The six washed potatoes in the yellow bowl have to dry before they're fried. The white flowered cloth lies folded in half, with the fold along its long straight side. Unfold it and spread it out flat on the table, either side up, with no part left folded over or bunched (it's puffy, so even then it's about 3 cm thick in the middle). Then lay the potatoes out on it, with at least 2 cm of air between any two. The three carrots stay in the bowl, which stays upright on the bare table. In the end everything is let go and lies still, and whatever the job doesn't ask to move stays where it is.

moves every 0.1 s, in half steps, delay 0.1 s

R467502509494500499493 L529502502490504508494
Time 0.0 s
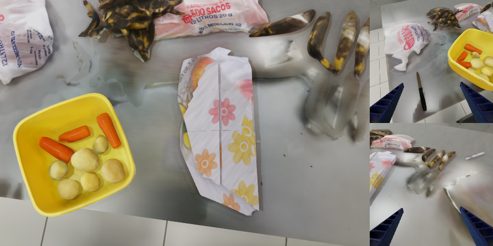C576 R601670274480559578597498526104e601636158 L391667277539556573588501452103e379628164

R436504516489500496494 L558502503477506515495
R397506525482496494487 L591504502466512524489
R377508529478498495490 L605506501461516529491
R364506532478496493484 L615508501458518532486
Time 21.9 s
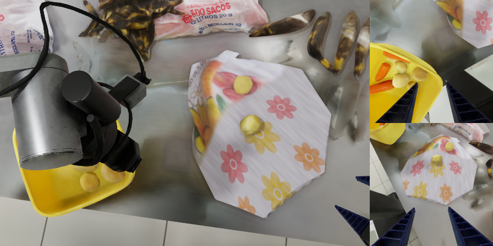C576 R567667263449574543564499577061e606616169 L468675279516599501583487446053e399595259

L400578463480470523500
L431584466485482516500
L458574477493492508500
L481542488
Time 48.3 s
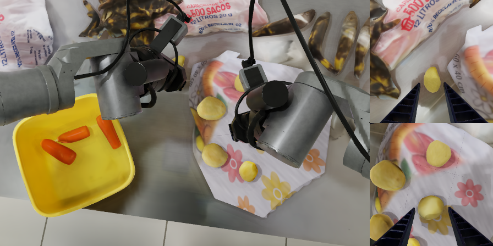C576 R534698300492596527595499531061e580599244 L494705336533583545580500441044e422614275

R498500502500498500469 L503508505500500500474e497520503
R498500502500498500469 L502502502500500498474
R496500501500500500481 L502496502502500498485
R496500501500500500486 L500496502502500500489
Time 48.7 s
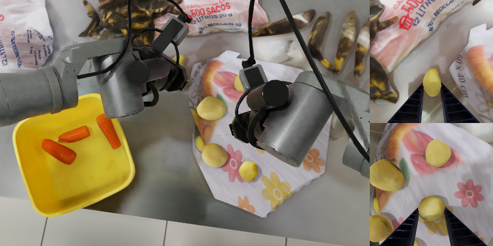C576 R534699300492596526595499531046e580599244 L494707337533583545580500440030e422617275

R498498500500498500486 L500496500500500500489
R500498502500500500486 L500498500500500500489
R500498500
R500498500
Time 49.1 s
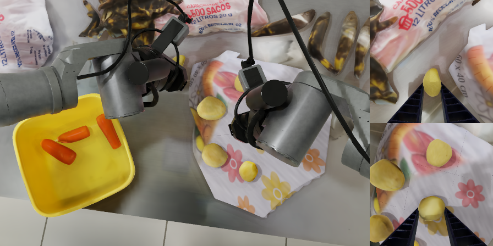C576 R534699300492596526595499531046e580599244 L494707336533583545580500440030e422617275

R498500500
hold
R512480510 L503472497500506498490
R526460517 L505446495502512498490
R558456540 L511412495503520495490
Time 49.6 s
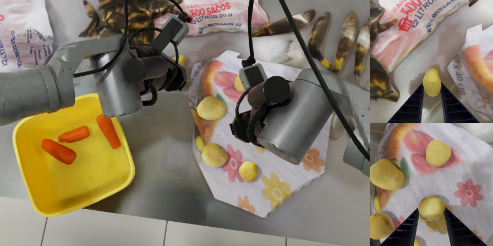C576 R536697300492596525595499532046e580599244 L494704336535583544578500438030e421616275

R580466554 L515396486503526495490
R600492564 L536396469505528493490
R603510565 L556412447505528493490
R583540549 L575452422503530495490
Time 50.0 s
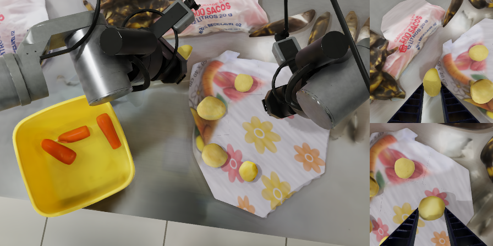C576 R551692311492596526594499533046e584601242 L499685331545581538566499425030e416609272

R557560536 L583480414503532495490
R524560515 L589500404503532495490
R512546506 L590500406503532495490
R502524500500500500515 L588518407503532495490
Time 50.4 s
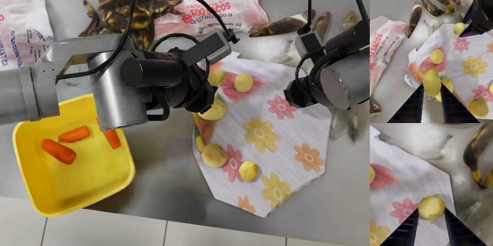C576 R561701317492596526595499531046e584608244 L515680314555578530549499413030e419606272

R504510499500500500515 L585536411503532495490
R504502499500500500512 L562562429501528496490
R504502499 L542580450502524498490
R504502499 L520572471500518500490
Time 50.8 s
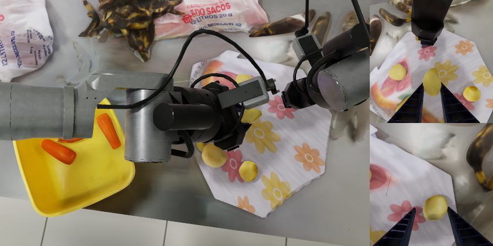C576 R561703318492596526595499532059e584609245 L531688299564575519529500404030e427610274

R504502499 L514552480500512498490
L505526495
L501514494
L502504498
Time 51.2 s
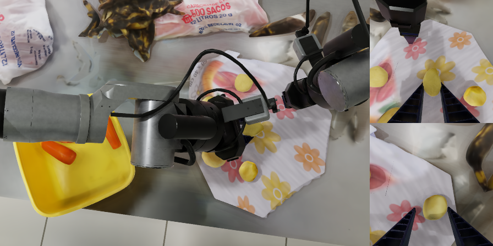C576 R561703317492596526595499531059e584609245 L533696296566574515522500402030e429616276

L502502498
L502502498
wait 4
L500504500
L500506500
L500508500
L500508500
L500508500
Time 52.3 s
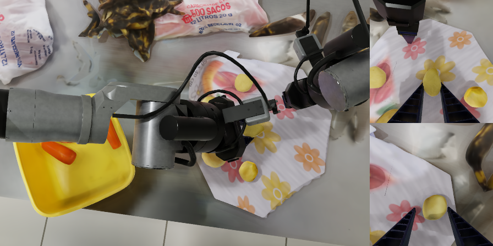C576 R561703317492596526595499531059e584609245 L534697296566574514522500402030e429617276

L500506500
L498506500
L498506500
L498506500
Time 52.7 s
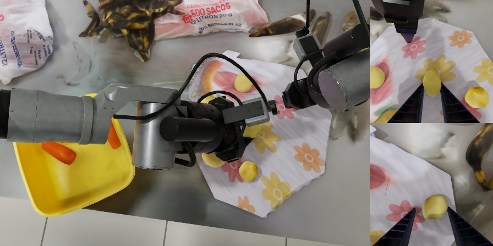C576 R561703317492596526595499531059e584609245 L534698296566574514522500402030e430617276

L500506500
L500508500e497516503
L500508500e497518503
L500506500
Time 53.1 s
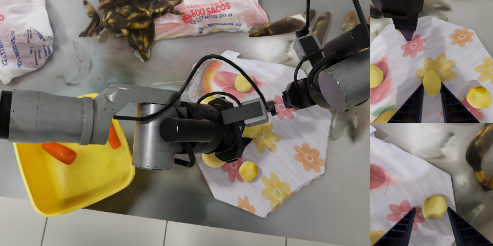C576 R561703317492596526595499531059e584609245 L533700296566574515522500402030e429619276

L500506500
L500504498500502502514
L500500500500500500512
L500500500500500500508
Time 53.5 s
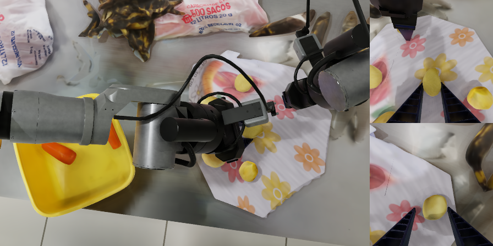C576 R561703317492596526595499531059e584609245 L534700296566574514522500402036e429620276

hold
hold
hold
hold
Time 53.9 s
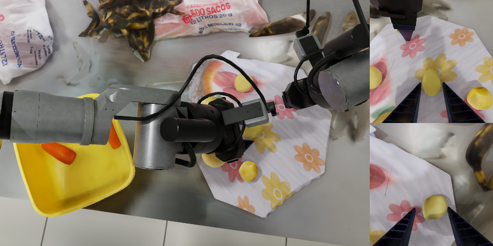C576 R561703317492596526595499531059e584609245 L534700296566574514521500402040e429620276

hold
hold
hold
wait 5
R503474493 L491476498
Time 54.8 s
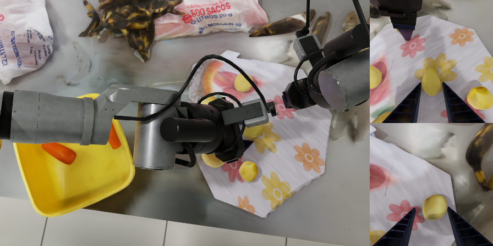C576 R561703317492596526595499531059e585609244 L534700296566574514521500402040e429619276

R505446485 L481452496
R506414462505494503500 L460424497
R501400442507488505500 L441412495
R504416409517474511500 L417416496
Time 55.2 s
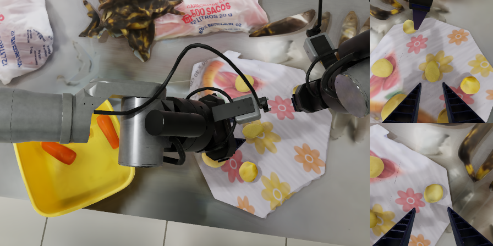C576 R564691312491596528594500533059e590604235 L527691295565575514522499402040e421614274

R501436383526462517500 L403424495
R507448365527460519500 L397432496
R499446369527458521500 L403434497
R501448375527460519500 L423446497
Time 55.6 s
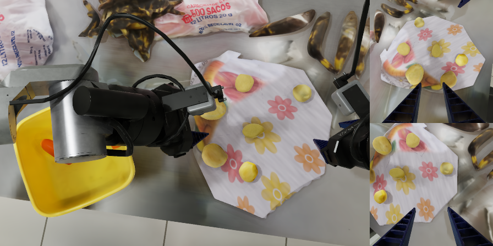C576 R566678288471588539583502556059e604602204 L506676294565574514522499402040e402606266

R506452378527464519500 L440458497
R504460401520472514500 L470478496
R505470423515478511500 L492492502
R498484462508486507500
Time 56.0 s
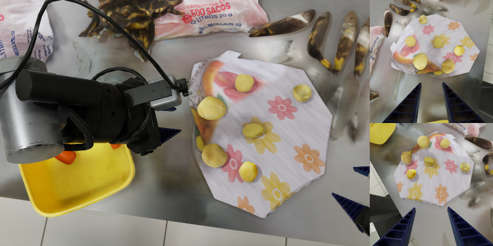C576 R567669266452576543566500575059e606609173 L496669294565574514522500402040e392604259

R500496490
hold
hold
hold
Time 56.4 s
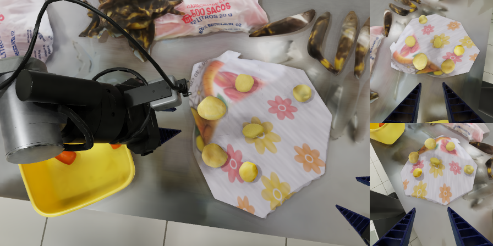C576 R567667263449574543564499577059e605611168 L496669294565574514522500402040e392604259

hold
hold
hold
hold
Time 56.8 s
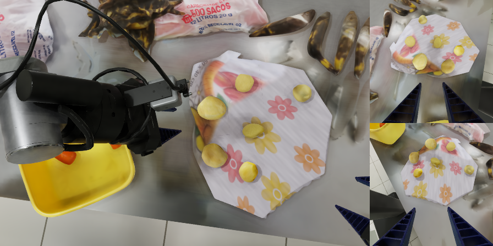C576 R567667263449574543564499577059e605611168 L496669294566574514522500402040e392604259

hold
hold
hold
hold
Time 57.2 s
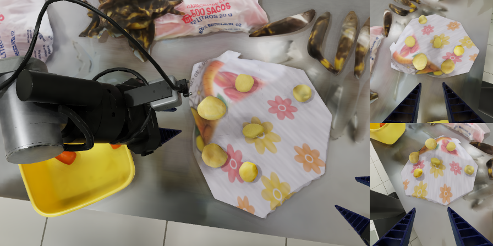C576 R567667263449574543563499577059e605611169 L496669294566574514522500402040e392604259

hold
hold
hold
hold
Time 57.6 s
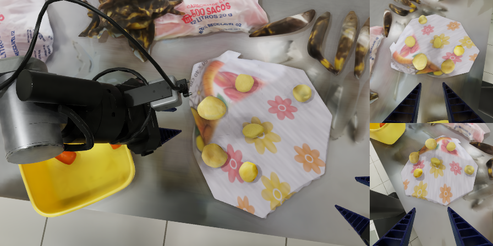C576 R567667263449574543563499577059e605611169 L496669294566574514522500402040e392604259

done
